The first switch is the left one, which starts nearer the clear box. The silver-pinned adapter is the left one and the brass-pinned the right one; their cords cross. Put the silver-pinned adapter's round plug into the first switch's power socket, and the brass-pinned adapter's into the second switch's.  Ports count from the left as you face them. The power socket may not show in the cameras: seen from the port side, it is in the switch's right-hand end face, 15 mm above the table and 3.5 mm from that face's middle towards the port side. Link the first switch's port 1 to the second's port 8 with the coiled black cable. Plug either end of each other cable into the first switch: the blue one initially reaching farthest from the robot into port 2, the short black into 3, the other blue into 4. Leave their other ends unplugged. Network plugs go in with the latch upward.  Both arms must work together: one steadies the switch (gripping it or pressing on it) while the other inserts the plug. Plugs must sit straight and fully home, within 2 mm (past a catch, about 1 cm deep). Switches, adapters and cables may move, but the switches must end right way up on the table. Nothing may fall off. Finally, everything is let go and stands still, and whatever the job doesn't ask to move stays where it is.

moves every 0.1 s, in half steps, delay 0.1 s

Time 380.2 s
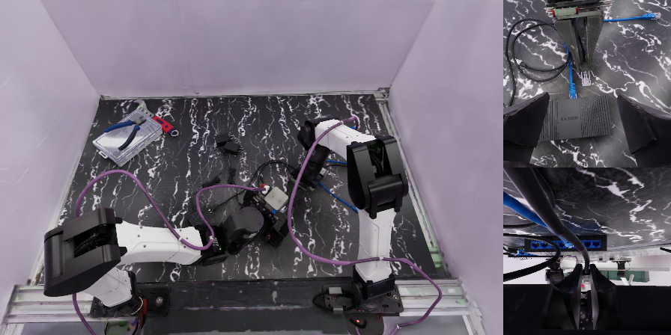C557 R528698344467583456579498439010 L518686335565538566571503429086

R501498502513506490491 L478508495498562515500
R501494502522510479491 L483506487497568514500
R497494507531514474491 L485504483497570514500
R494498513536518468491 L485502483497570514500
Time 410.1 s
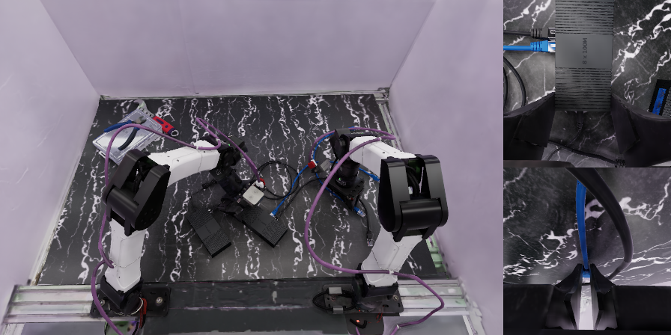C557 R576707348510599489573500569010 L499704340558567454438499421065

R442468506514562500491 L461562498502500529490
R442468506514562500491 L461562498502500529490
R441468508515564502491 L461562498502500529490
R440468509515564502491 L461562498502500529490
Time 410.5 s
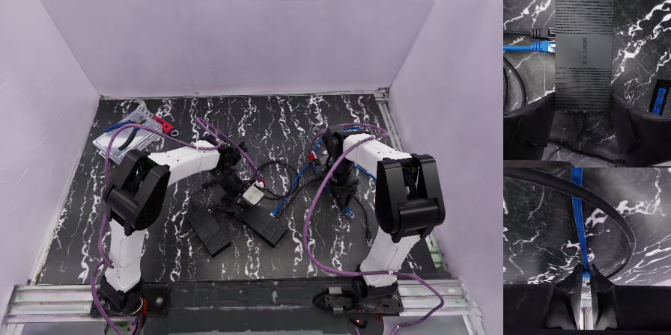C557 R569705348509599491588496548010 L499704340558567454438499421065

R440468509515564502491 L461562498502500529490
R440466509517564501491 L461562498502500529490
R438466510517564501491 L461562498502500529490
R441468508517564501491 L461562498502500529490
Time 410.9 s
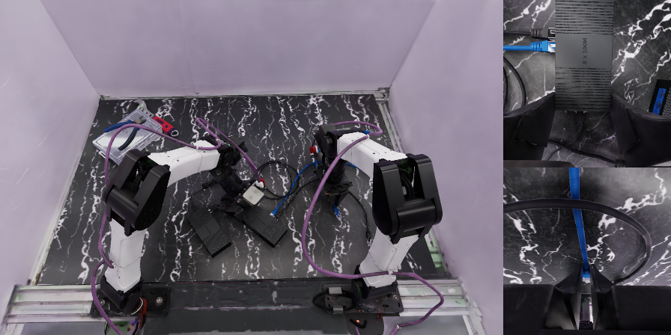C557 R562704348508599493597494523010 L499704340558567454438499421065

R441468508518564503491 L461562498502500529490
R442472506518564503491 L461562498502500529490
R441474504520564502491 L461564498502500529490
R440478502520564502491 L461562498502500529490
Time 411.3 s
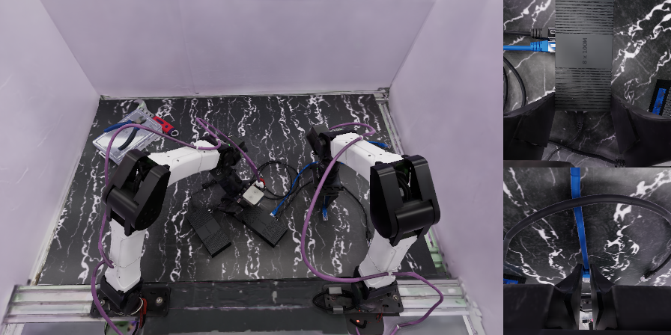C557 R555703348508600495600492495010 L499704340558567454438499421065

R442484498520564502491 L461562498502500529490
R445488499520566502491 L461562498502500529490
R448490500520566502491 L461562498502500529490
R447490502522566501491 L461562498502500529490
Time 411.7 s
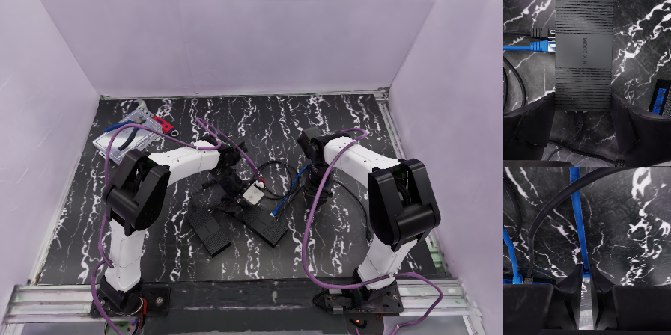C557 R547703345508600497595492469010 L499704340558567454438499421065

R447490502521566499491 L461562498502500529490
R464488506519550500491 L461562498502500529490
R470488509520546497491 L461562498502500529490
R476488510520542497491 L461562498502500529490
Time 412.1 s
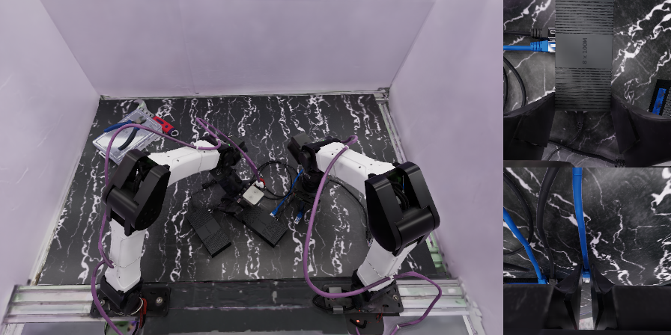C557 R540704344507600500584493446010 L499704340558567454438499421065

R475488509518540496491 L461562498502500529490
R479486508515530498491 L461562498502500529490
R485486510515526498491 L461562498502500529490
R486486508515524498491 L461562498502500529490
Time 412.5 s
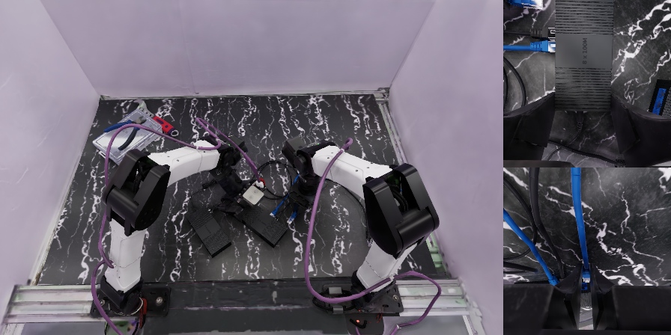C557 R536705343509600501574494433010 L499704340558567454438499421065

R484486505515522498491 L461562498502500529490
R483486506515520498491 L461562498502500529490
R485484507513516499491 L461562498502500529490
R490484506513514499491 L461564498502500529490
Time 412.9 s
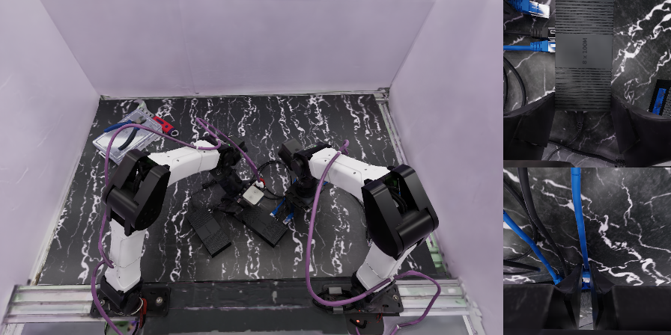C557 R534705342509600502568495427010 L499704340558567454438499421065

R494484509512510497491 L461562498502500529490
R498484508511506498491 L461562498502500529490
R499484510511504498491 L461562498502500529490
R499484510511504498491 L461562498502500529490
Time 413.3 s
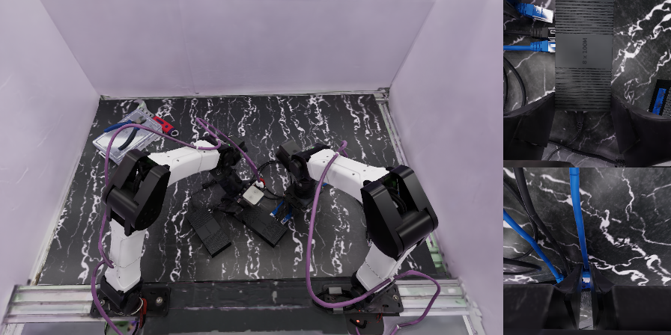C557 R533705342510599502566495425010 L499704340558567454438499421065

R499484510511502498491 L461562498502500529490
R501484509511502498491 L461562498502500529490
R500488507506500499491 L461562498502500529490
R500494504 L461562498502500529490
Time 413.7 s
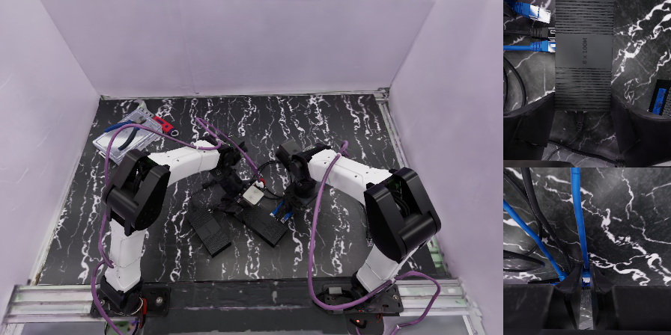C557 R533703343510599506565498424010 L499704340558567454438499421065

L461562498502500529490
L461562498502500529490
L461562498502500529490
L461562498502500529490
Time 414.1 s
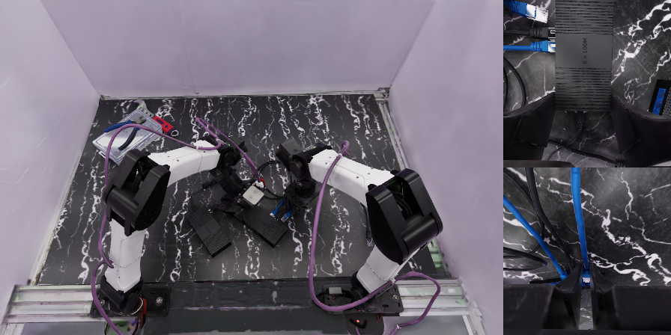C557 R533703343511599507565499424010 L499704340558567454438499421065

R499504498498506501491 L461562498502500529490
R498506497498512501491 L461562498502500529490
R496506498498512501491 L461562498502500529490
R493508497498508501491 L461562498502500529490
R493510497 L461562498502500529490
R492512495 L461562498502500529490
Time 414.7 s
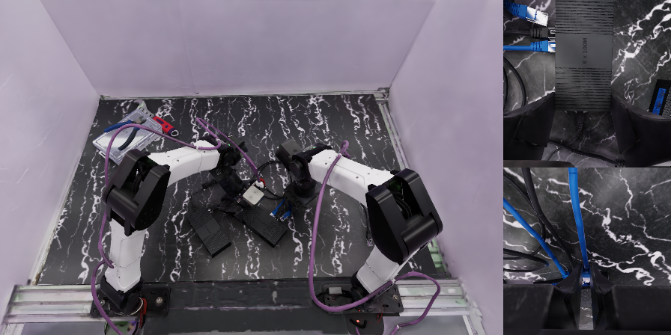C557 R532703343511599507561499421010 L499704340558567454438499421065

R492512495 L461562498502500529490
R494512494 L461562498502500529490
R494512494 L461562498502500529490
R494512494 L461562498502500529490
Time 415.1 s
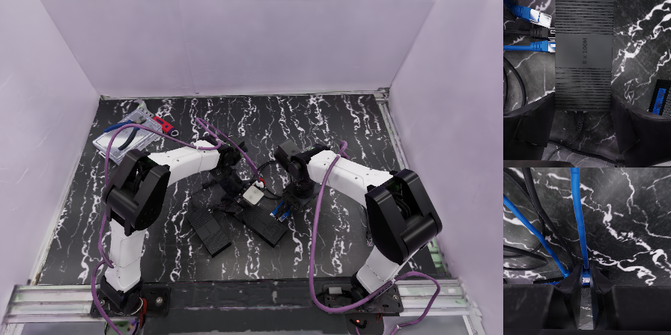C557 R532703343511599507561499421010 L499704340558567454438499421065

R495512492 L461562498502500529490
R495512492 L461562498502500529490
R495512492 L461562498502500529490
R496512490 L461562498502500529490
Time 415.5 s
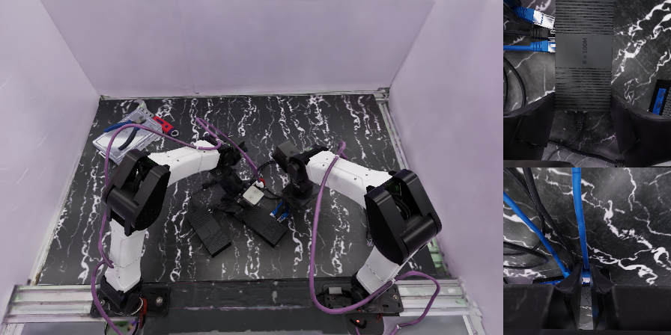C557 R531703342511599508561499421010 L499704340558567454438499421065

R496512490 L461562498502500529490
R497512492 L461562498502500529490
R497512492 L461562498502500529490
R497512492 L461562498502500529490
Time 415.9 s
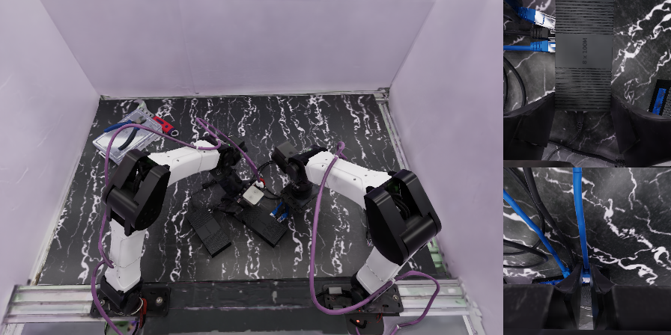C557 R530703342511599508561499421010 L499704340558567454438499421065

R497512492 L461562498502500529490
R499510494 L461562498502500529490
R499508494 L461562498502500529490
R500506496 L461562498502500529490
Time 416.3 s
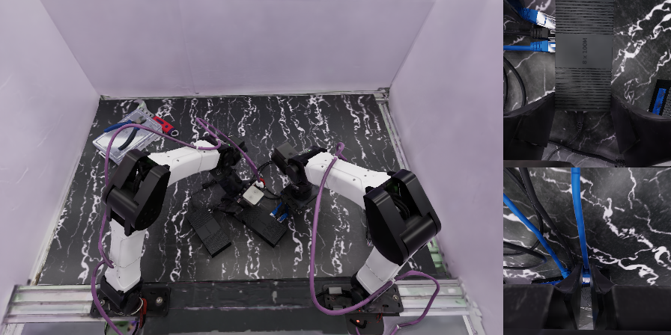C557 R530704342511599508561499420010 L499704340558567454438499421065

R500504496 L461562498502500529490
R500502496 L461562498502500529490
L461562498502500529490
L461562498502500529490
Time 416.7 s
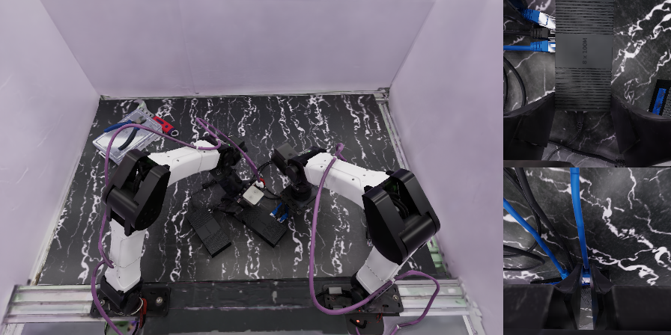C557 R530704341511599507560499420010 L499704340558567454438499421065

L461562498502500529490
R501500497500502500491 L461562498502500529490
L461562498502500529490
R502500496 L461562498502500529490
R503500493 L461562498502500529490
R505498492 L461562498502500529490
R506498491 L461562498502500529490
R506496491 L461562498502500529490
R505494490 L461562498502500529490
R505494490 L461562498502500529490
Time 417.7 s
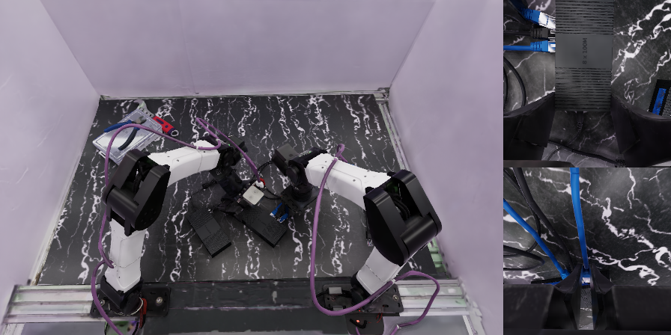C557 R530704341511599507560500420010 L499704340558567454438499421065

R505494490 L461562498502500529490
R505494490 L461562498502500529490
R505494490 L461562498502500529490
R506494491 L461562498502500529490
R505494492 L461562498502500529490
R504496495 L461562498502500529490
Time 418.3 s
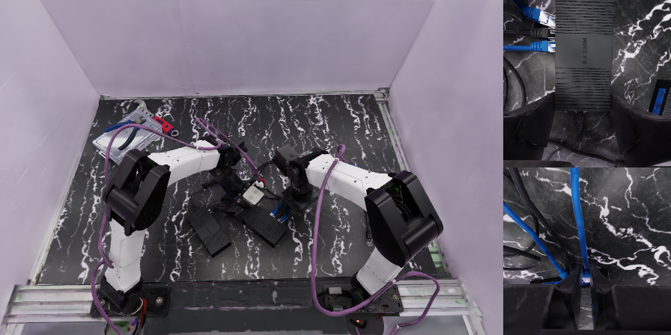C557 R531704341510599507559500419010 L499704340558567454438499421065

R503496498 L461562498502500529490
R503496498 L461562498502500529490
R503496498 L461562498502500529490
R503496498 L461562498502500529490
R503496498 L461562498502500529490
R502496496 L461562498502500529490
R503496498 L461562498502500529490
R503498498 L461562498502500529490
R503498498 L461562498502500529490
R503498498 L461562498502500529490
R503498498 L461562498502500529490
R503498498 L461562498502500529490
R503498498 L461562498502500529490
R503498498 L461562498502500529490
R503498498 L461562498502500529490
R493498507504502502491 L461562498502500529490
R483500515508504505491 L462562500502500529490
R480500517509504506491 L462562500502500529490
R480500517509504506491 L461562501502500529490
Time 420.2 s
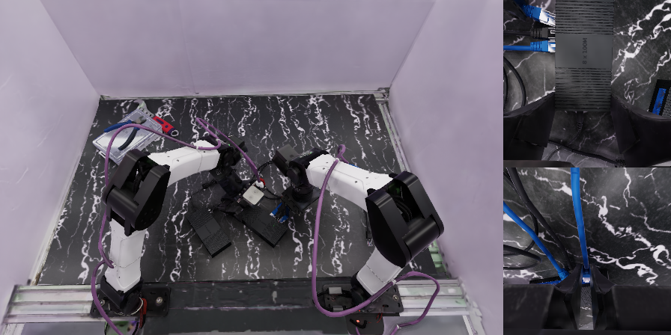C557 R531704340511599507559500420010 L499704340558567454438499421065

R479500515507504507491 L462562503502500529490
R478500514507504507491 L462562503502500529490
R478500514507504507491 L463562504503500527490
R476502515505502511491 L463562504503500527490
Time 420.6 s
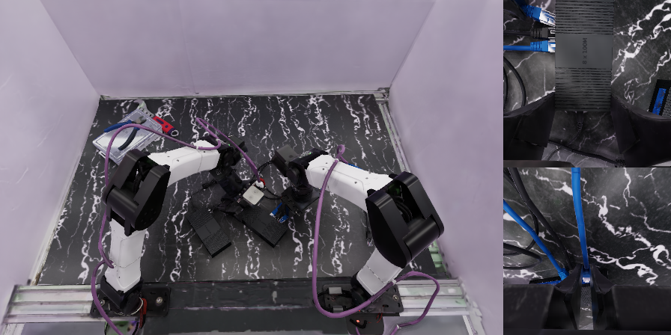C557 R531704340511599508559500420010 L499704340558567454438499421065

R476504515501500513491 L464562506503500527490
R475506516497494518491 L464562506504498528490
R474508519495490522491 L464562506503498527490
R472512520490484525491 L464562506503498527490
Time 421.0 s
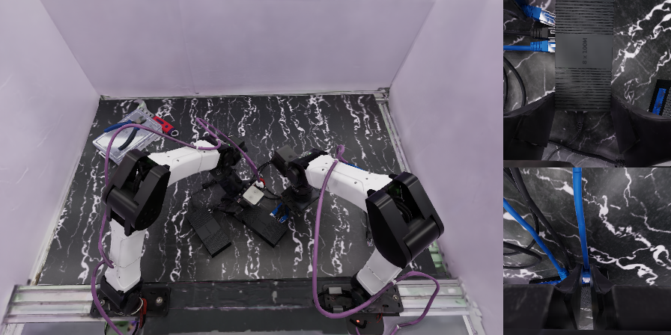C557 R530704340511599509560500420010 L499704340558567454438499421065

R468516517488482529491 L465562508503498527490
R469516515482478528491 L465562508503498527490
R470516509481478526491 L465562508503498527490
R472516504480478524491 L466562510504498526490
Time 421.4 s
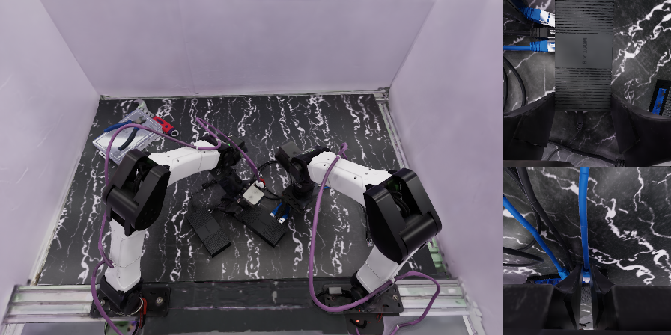C557 R530705341504600503566499425010 L499704340558567454438499421065

R474516500479480523491 L466560510504498526490
R477512498482486521491 L466560510504498526490
R480510498487492517491 L466560510504498526490
R482510497490496514491 L466562510504498526490
